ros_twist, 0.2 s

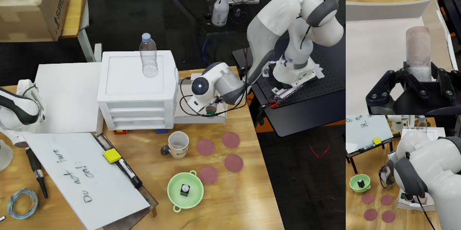R 461 58 98, -37 -29 -89, -87 45 21, 51. Camera 888 728 1255, -16 -49 -86, -95 32 0

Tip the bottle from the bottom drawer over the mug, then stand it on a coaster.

twist: {linear: {x: -0.002, y: -0.001, z: 0.143}, angular: {x: 0.00, y: 0.00, z: 0.00}}
gripper: {position: 0.011}
